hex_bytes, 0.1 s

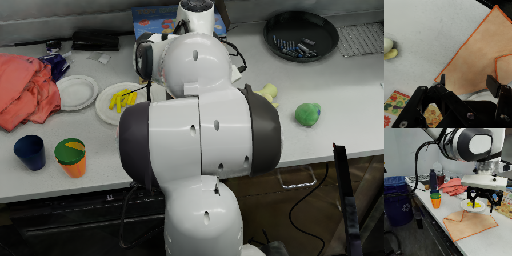R -6 891 838, -4 100 9, -83 1 -56, 74. Camera 1015, 0 76 65, 100 0 0

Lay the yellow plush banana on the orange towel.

7F374280A80B8158D8264
